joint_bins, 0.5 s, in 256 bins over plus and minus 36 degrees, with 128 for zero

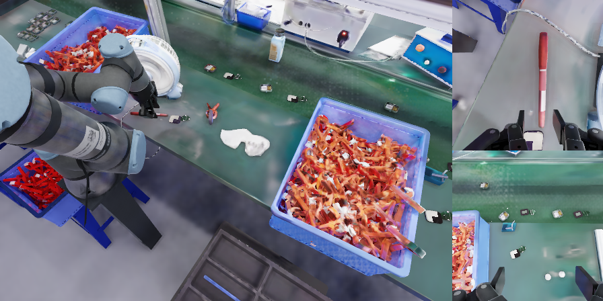R joints -72 -54 -112 -78 82 15, 373 -535 409, 46 0 -89, 2 -100 1, 88. L joints -61 -65 -158 -34 87 -90, 301 475 42, 22 7 -97, 86 46 22, 40. Camera -88 -82 698, 48 30 -82, 54 -84 0

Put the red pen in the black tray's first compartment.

128 128 128 128 128 128 255 125 109 129 145 129 126 64
